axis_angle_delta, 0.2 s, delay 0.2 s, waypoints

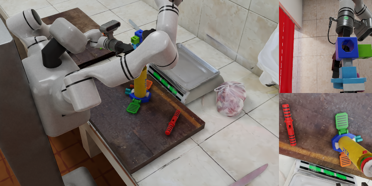R 382 -109 342, 17 31 -93, -45 87 21, 37. L 367 -3 295, 15 -96 25, -99 -16 -1, 16. Camera -221 -833 1010, 42 60 -68, 82 -58 0

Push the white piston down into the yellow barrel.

right position: 0.0 0.0 0.0; rotation: -0.25 -0.80 0.54 0.1
left position: 0.0 0.0 -2.7; rotation: -0.33 0.41 -0.85 1.4; gripper: 0.0
